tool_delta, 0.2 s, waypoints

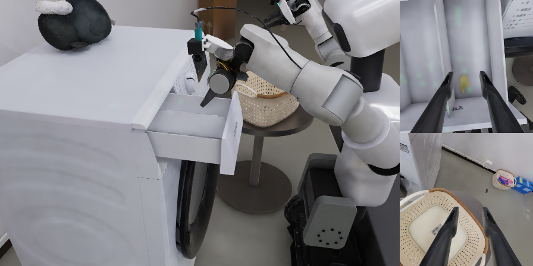R 229 343 1215, -79 55 26, 5 -38 92, 27. L 13 340 647, -50 85 16, 29 -1 96, 32. Camera 1190, 0 56 83, 100 0 0

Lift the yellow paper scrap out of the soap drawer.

R501500500500500500501 L499496496501499499499
